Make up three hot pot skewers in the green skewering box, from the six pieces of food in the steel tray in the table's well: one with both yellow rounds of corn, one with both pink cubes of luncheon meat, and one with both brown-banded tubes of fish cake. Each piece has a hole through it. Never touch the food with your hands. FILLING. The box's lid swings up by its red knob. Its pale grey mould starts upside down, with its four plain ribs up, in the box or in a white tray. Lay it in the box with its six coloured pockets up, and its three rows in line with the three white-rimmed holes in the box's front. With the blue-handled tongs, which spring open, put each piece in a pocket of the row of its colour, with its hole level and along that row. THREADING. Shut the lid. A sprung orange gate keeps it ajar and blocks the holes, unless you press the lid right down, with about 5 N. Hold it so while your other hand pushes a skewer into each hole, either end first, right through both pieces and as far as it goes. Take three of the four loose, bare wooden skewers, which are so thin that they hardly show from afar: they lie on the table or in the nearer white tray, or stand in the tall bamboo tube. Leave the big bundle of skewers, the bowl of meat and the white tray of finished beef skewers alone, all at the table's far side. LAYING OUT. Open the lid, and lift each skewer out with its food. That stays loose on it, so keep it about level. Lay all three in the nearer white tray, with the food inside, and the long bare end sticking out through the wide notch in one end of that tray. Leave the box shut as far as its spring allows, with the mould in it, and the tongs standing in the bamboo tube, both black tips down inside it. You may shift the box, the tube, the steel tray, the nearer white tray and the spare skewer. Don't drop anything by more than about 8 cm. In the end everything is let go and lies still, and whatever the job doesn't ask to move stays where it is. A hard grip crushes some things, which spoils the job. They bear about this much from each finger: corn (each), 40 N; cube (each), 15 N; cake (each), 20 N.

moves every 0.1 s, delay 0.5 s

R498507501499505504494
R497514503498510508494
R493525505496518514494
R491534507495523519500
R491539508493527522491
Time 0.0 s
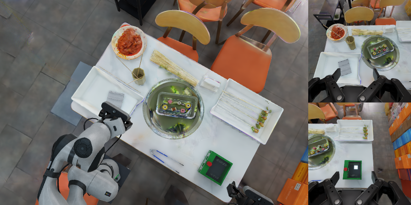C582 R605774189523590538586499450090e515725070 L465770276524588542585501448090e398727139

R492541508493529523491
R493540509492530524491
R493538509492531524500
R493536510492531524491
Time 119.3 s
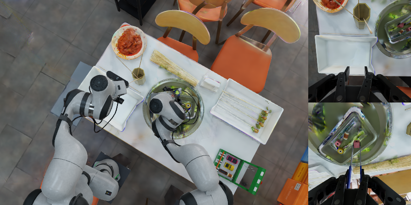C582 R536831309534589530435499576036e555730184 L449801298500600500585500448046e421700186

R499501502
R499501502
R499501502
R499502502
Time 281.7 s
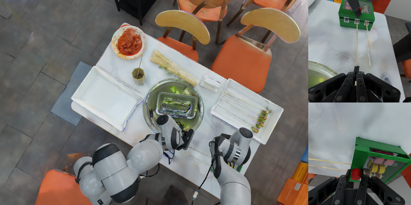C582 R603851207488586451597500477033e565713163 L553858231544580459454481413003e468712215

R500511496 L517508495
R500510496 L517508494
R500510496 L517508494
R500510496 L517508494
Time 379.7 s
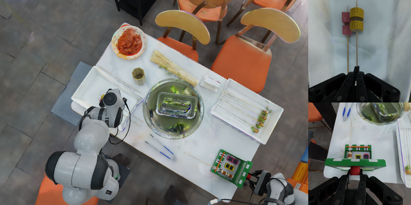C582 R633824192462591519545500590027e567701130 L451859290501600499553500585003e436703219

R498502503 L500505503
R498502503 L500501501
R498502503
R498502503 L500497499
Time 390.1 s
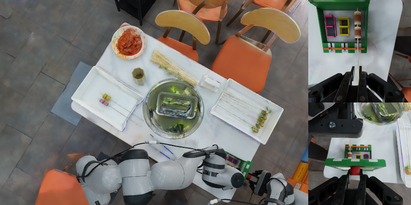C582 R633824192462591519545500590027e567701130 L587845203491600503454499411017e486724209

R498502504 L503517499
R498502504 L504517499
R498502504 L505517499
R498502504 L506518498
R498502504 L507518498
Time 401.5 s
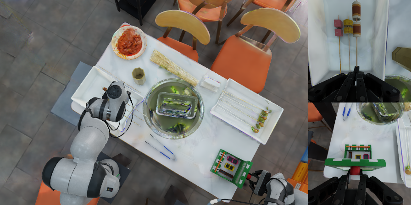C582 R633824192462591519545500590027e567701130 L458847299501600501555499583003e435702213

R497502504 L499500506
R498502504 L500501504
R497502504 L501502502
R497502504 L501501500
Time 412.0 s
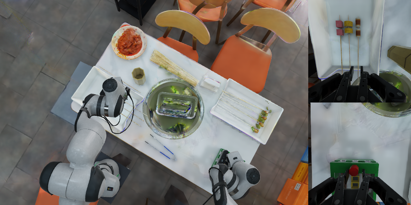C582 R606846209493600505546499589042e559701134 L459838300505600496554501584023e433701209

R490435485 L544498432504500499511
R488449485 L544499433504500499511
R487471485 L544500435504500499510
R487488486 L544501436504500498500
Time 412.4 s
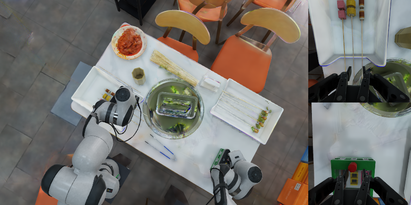C582 R608839210494600503546500589044e558700130 L472840285502600494557504582035e435700203

R488498487498500502500 L543501437504500498511
R488502487497500502500 L542501438504500499511
R488502487497500502500 L542501438504500499511
R490501489 L542502439503500499500
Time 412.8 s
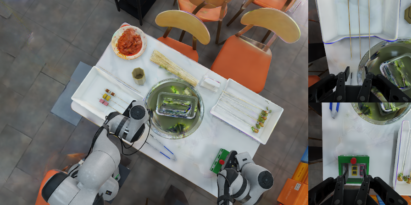C582 R609820210494600506547498588044e553699118 L488840266501600495558504581046e435699194

R493500492 L541502442503500498509
R495498494 L541502445502500498509
R497497496 L537508455501500498509
R498497498 L533514462
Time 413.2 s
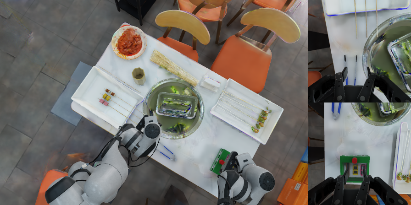C582 R608818209493600505547499588044e552699115 L503841247499600497560503580057e435699188

L524524474
L517530483
L510531492
R501502502 L507530497
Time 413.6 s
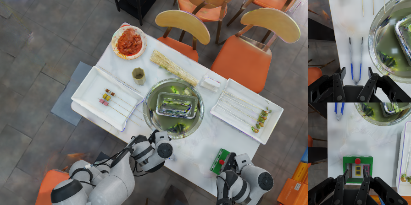C582 R606819206492600503547501588044e551699114 L516842227498600501562500579066e437700185

R501502502 L505521500
R501502502 L504512501
R501502502 L503505501
R501502502 L503501501
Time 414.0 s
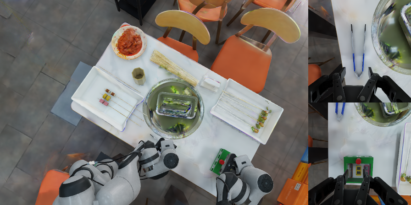C582 R605818206492600504547500588044e551699113 L521846220499600501562500579066e441700188

R501502502 L502500501
R501502501
R501502501
R501502502 L499501502
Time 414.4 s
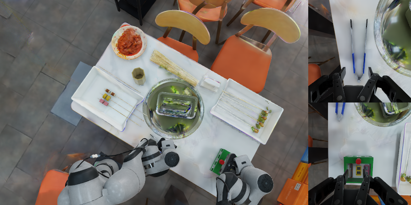C582 R605818206492600504547500588044e551699113 L522852219499600499561502579066e447701195

R501501502 L498501502
R501501502 L497502501
R502500502 L497502500
R502499502 L497502499
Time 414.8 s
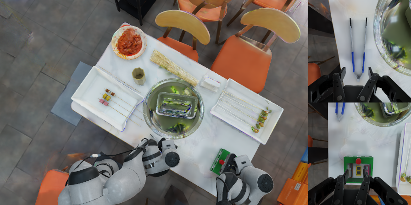C582 R605818206492600504547500588044e551699113 L523852219500600499561501579066e447701196

R502498503 L498501499
R502499502
hold
hold
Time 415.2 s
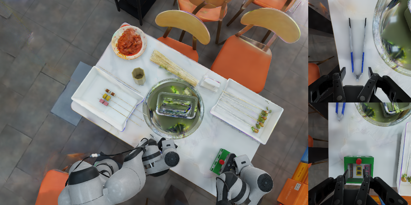C582 R605819206492600503547501588044e551699113 L523852220500600499561500579066e447701196

hold
hold
L501507500
L501516500
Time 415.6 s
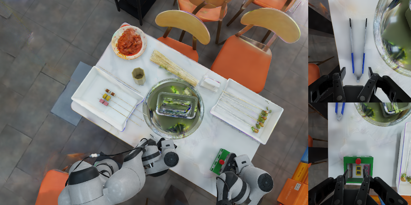C582 R606818206492600504547501588044e551699113 L523853220500600499561500579066e447701196

L501524499
L501529498
L501526499
L502524500497499500500
L502520501
L504516502
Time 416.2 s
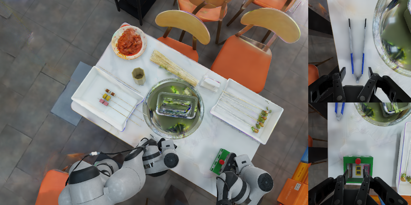C582 R606818206492600504547500588044e551699114 L523854220500600502561499579066e448701197

L505513501
L505512501
L505511501
L505512501
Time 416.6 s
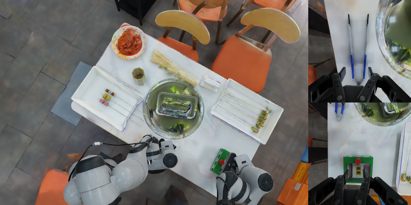C582 R606818206492600504547500588044e551699114 L522862219501600501561499579066e453703205

L505511501
L505508502
L504506502
L504504503
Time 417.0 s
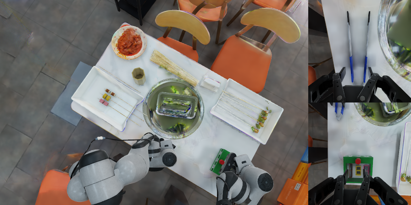C582 R606818206492600504547500588044e551699114 L522864219501600500561499579066e456705209

L504503503
L504502503
L503502502
L502502501
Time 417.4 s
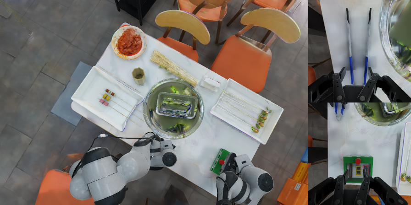C582 R606818206492600504547500588044e551699114 L522867219501600500561499579066e457706211

hold
hold
hold
hold
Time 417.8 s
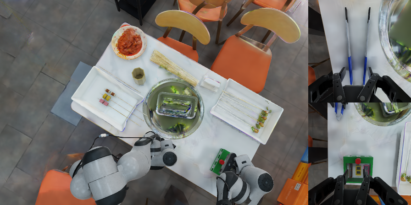C582 R606818206492600504547500588044e551699114 L523867220501600500561499579066e458707212

hold
hold
hold
hold
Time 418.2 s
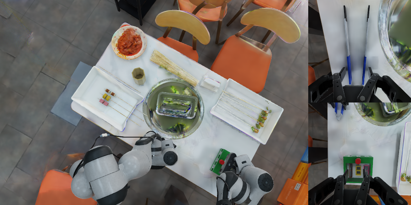C582 R606818206492600504547500588044e551699114 L523868220501600499561500579066e459707213

hold
hold
hold
L500499500500500500470
L500499500500500500470
L500499500500500500470
L500499500500500500486
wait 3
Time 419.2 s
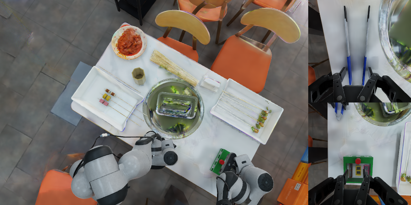C582 R606818206492600504547500588044e551699114 L523868220500600499561500579058e459707213

hold
hold
hold
hold
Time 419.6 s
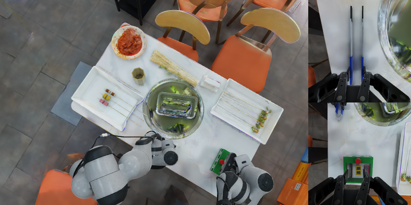C582 R606818206492600504547500588044e551699114 L523868220500600500561500579037e459707212

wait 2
L498492500
L499484500
L499472501
L498463504
L497460507503502499500
L495462508504502499500
L495473508504501499500
L496484507503501499500
L498492505
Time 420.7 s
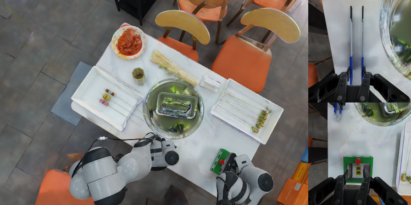C582 R606818206492600504547500588044e551699114 L524864218499600497560503580037e456706210

L500497503
L501499502
L502498503
L502498503
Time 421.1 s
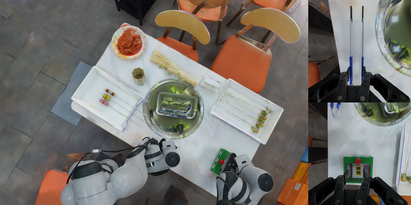C582 R606818206492600504547500588044e551699113 L523855219499600499560501580037e450702199

L502498503
L502498503
L502498503
L502499503
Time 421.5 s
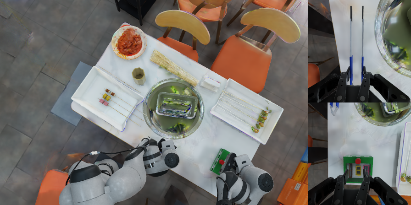C582 R606818206492600504547500588044e551699113 L523854219499600500561501580037e448701197

L502499502
hold
hold
hold
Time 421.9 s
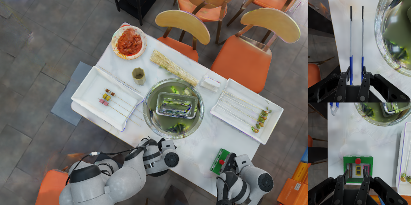C582 R606818206492600504547500588044e551699113 L523854219500600499561501579037e448701197

hold
hold
L498494506499499498500
L496488512499498496500
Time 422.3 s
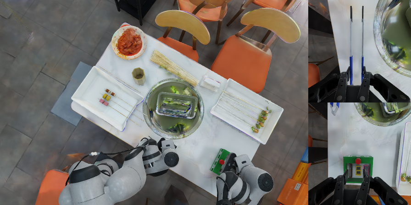C582 R606818206492600504547500588044e551699113 L523854220500600500561500579037e448701196

L491475526498497491500
L485465536498496488500
L478455545498494485500
L473449548497493484500
L472447548496493482500
L473448547494493481500
L475451547493493481500
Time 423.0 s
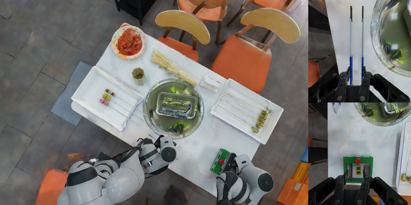C582 R606818206492600504547500588044e551699113 L523849226509600495558499581037e443700193

L476455547492493481500
L477458549492492480500
L479459553491492479500
L480460557491492479500
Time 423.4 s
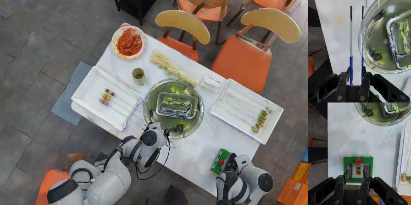C582 R606818206492600504547500588044e551699113 L518836242525597494552491585037e433699185

L481460559491492478500
L481461562491492478500
L482464564491492479500
L481468566490492480500
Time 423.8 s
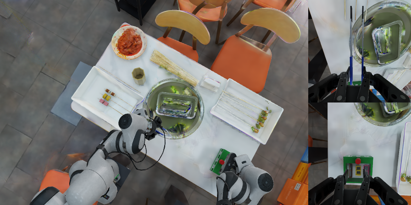C582 R606818206492600504547500588044e551699113 L510822258546588492543486589037e423700181

L482471569490493480500
L481473570490493480500
L480475572490493480500
L479477573489493480500
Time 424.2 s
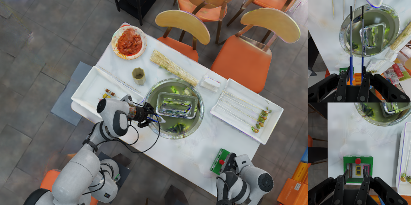C582 R606818206492600504547500588044e551699113 L504807274567574492531483594037e420700184

L479479574489493480500
L478483576489493480500
L477487577490494480500
L477493575490494480500
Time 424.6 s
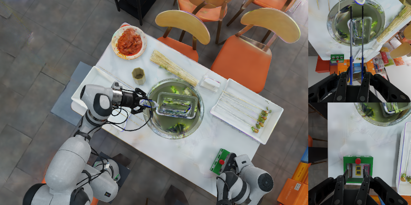C582 R606818206492600504547500588044e551699113 L497793292584555494518483597037e421699193

L477497572490495481500
L480506564490496483500
L482511556491497486500
L488523541491498490500
